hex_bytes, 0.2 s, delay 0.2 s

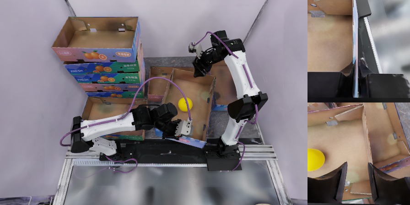R 204 662 559, -58 77 26, 45 4 89, 46. L 83 725 214, 72 66 -23, -29 -2 -96, 3. Camera 955, -4 87 49, 100 5 0

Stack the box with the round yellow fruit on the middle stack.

75E84F8BD80E82E7D974380B8007F480B80D80DFFF
